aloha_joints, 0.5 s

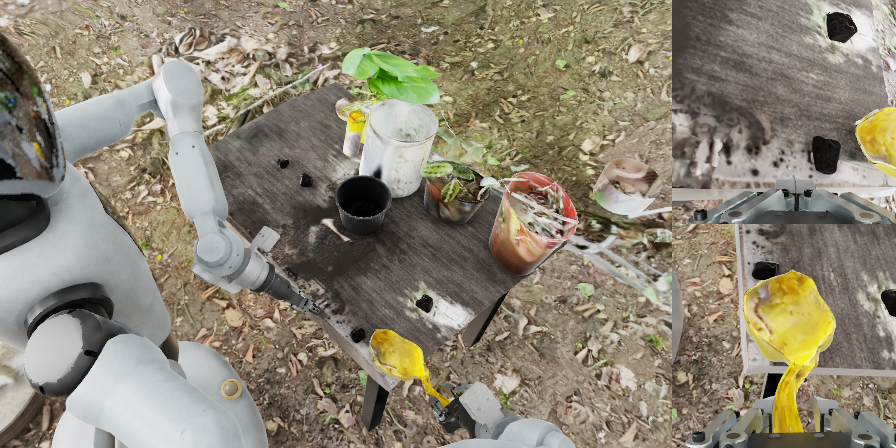R joints -130 -23 64 64 52 35 -64, 452 -431 88, 11 60 -79, 99 2 15, 28. L joints 162 72 -93 -115 -140 -40 -40, 381 -156 41, 50 -51 -70, 2 -80 60, 0. Camera 118 -563 1048, 34 48 -81, 82 -58 0
[2.833, 1.252, -1.627, -2.002, -2.449, -0.691, -0.705, 0.00, -2.276, -0.396, 1.120, 1.115, 0.912, 0.618, -1.125, 0.28]

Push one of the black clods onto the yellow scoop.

[2.877, 1.320, -1.648, -1.865, -2.468, -0.641, -0.666, 0.00, -2.159, -0.329, 1.093, 1.305, 0.697, 0.479, -0.987, 0.00]
